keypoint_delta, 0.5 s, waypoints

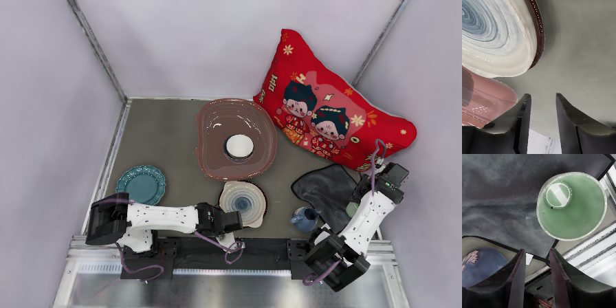R 473 828 288, 29 89 35, 81 -3 -59, 25. L -43 900 264, 15 92 35, -74 34 -58, 25. Camera 977, 2 87 50, 100 -2 0

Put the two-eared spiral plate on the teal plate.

R505505508491495513499499509 L517504497529501476521503472
